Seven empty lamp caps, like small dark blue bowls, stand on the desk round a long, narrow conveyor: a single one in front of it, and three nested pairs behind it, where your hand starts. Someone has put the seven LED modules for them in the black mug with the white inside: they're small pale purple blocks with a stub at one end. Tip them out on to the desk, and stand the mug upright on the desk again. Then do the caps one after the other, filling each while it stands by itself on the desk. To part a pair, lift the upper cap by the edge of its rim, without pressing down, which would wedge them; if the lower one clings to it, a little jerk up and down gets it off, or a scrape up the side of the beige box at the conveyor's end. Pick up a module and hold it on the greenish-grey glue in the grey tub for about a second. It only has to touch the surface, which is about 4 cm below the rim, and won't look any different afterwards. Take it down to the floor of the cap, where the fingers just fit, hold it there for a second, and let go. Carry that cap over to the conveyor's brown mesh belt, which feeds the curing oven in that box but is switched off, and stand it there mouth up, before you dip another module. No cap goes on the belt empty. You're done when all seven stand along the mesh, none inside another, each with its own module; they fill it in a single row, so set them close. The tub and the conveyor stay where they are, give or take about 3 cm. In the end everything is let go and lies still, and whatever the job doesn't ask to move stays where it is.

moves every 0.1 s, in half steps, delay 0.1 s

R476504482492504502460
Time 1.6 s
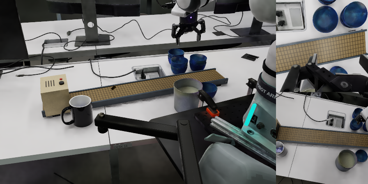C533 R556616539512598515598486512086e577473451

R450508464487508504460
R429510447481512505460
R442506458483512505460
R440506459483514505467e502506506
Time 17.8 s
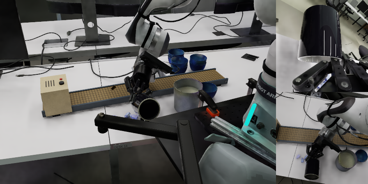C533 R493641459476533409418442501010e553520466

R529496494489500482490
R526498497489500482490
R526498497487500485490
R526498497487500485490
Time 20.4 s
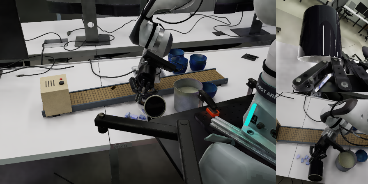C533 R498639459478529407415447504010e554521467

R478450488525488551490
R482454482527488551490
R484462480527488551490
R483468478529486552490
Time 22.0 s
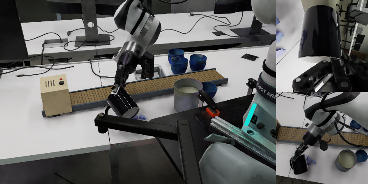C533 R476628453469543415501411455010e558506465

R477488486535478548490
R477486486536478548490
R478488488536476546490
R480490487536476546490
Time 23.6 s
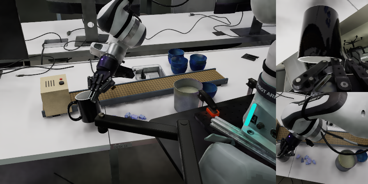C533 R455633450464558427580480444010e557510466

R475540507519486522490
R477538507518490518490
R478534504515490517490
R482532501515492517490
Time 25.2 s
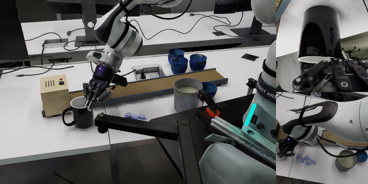C533 R451642451462561430587498451010e554518466

hold
R504500501
R504498501
R504498499
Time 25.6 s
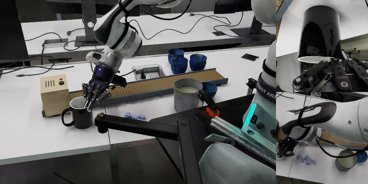C533 R450643451462562431588500452010e554519466

R504498499
R504498499
R504498499
R504498499
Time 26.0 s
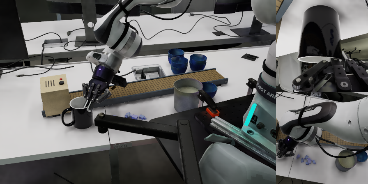C533 R450643451461561431587500451010e554519466

R504498499
R506498498499500498520
R506498498499498498520
R504498499499498498519
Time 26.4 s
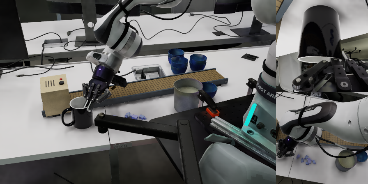C533 R450643451461561431587500451015e554519466

R504498499499498498510
R504498499
R506498498
R506498498
R504500499
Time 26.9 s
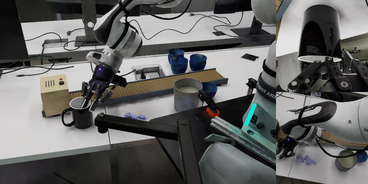C533 R450643451462561431587500451030e554518466

hold
hold
hold
R501470502502500499500
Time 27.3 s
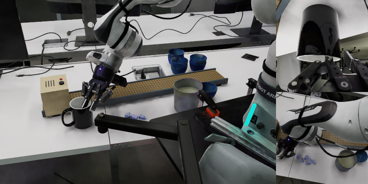C533 R451643451462561431588500452030e554518466

R501436502504500499500
R510428506515498494500
R519430509524496489500
R537448514535494484500
R551466519545492481500
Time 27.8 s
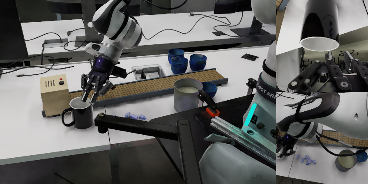C533 R452634453465566434589501454030e554509464

R560486522550492478500
R565500525552490477500
R561514526554490476500
R555526526554490478500
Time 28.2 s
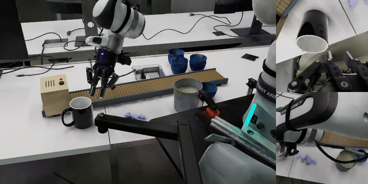C533 R460632456475582448591502459030e552495458

R543538521552490479500
R533546515553490481500
R522550510549492484500
R510548506544492486500
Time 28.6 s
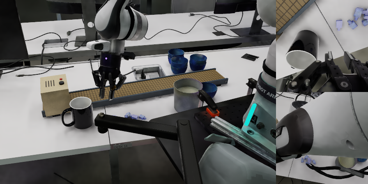C533 R468637460487593467593501464030e546488450

R502542501537494490500
R496528499525496493500
R494524500520496496500
R494522500518496497500
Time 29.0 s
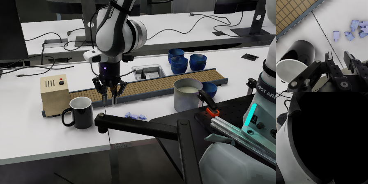C533 R471643461495599485595499468030e536487441

R494524500518496497500
R493528496518496497500
R489530491516496498500
R488532489516496498500
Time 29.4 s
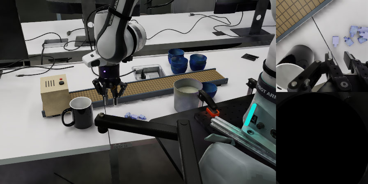C533 R471645463499600493595499470030e531488436

R487532489512498499500
R487528489509498502500
R487528491505498503500
R490526493
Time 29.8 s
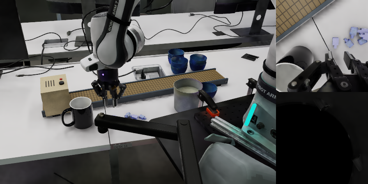C533 R471646462502600499596498471030e527488432

R490526493
R489526491
R489524491
R489518491
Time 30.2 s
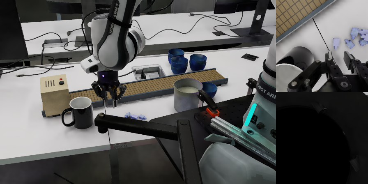C533 R471648462501600500596499472030e527489432

R490508494
R490500501
R490496503
R493496504
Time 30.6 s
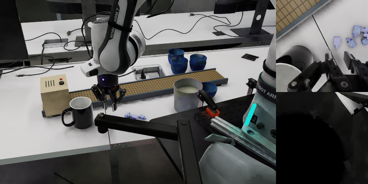C533 R471649461500600500596500472030e526490432

hold
hold
R504500499
R504502499
